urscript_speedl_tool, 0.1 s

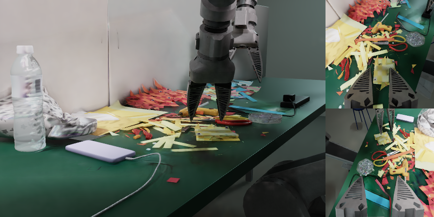R 250 120 1191, -12 93 -35, -95 0 33, 119. L 111 183 914, -1 89 45, 100 1 2, 66. Camera 239, 0 18 98, 100 0 0

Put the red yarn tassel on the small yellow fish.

speedl(in_tool([0.000, 0.000, 0.000, 0.00, 0.00, 0.00]), a=5) # right
rq_move(0) # right
speedl(in_tool([0.011, -0.006, -0.018, 0.00, 0.00, 0.00]), a=5) # left
rq_move(113) # left
